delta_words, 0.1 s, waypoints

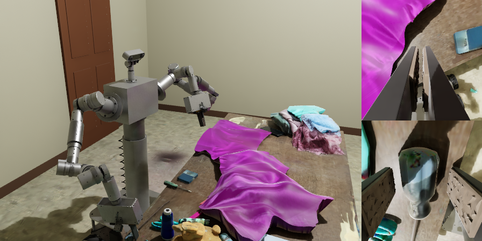R -195 824 986, 22 97 8, -93 18 33, 48. L 118 608 1608, 23 93 -28, -73 -2 -68, 3. Base. Camera 846, 0 34 94, 100 0 0

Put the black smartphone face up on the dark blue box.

R left 2 up 4 away 2 tipaway 0 close 1 L down 1 near 1 tipaway 0 close 1 B500500500
